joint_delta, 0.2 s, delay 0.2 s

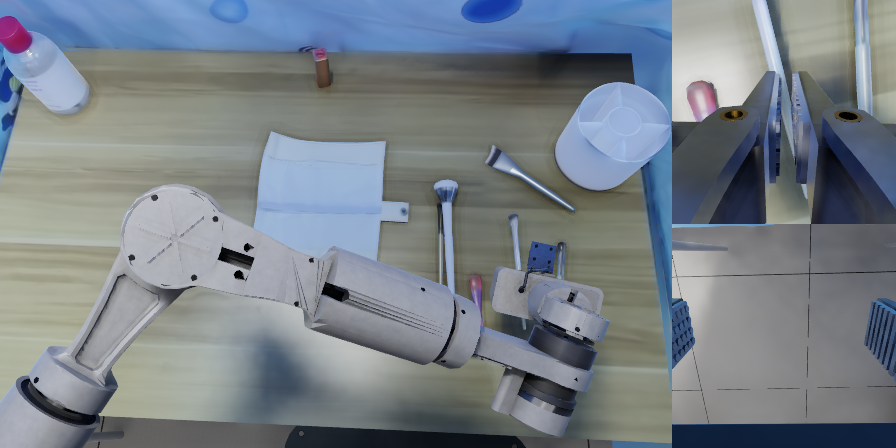R joints -62 50 99 -114 75 129 -43, 394 -415 131, -1 2 -100, 100 -3 -1, 81. L joints -15 103 5 -75 -81 64 -99, 408 -110 55, 30 -16 -94, -21 -97 10, 5. Camera 235 92 768, 33 7 -94, 6 -100 -5

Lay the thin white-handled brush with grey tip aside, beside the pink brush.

L509510529494512472487495
